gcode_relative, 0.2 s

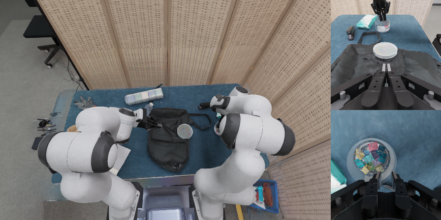R 416 -371 94, -17 13 -98, -78 58 21, 22. L 376 41 169, 4 -82 -56, -100 -5 0, 1. Camera -96 2 1160, 51 0 -86, 0 -100 0

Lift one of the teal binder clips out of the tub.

T1 G91 G1 X0.9 Y-12.9 Z0.6 A0.5 B2.3 C-7.6 S22.1
T2 G91 G1 X0.0 Y0.0 Z0.0 A0.0 B0.0 C0.0 S0.4
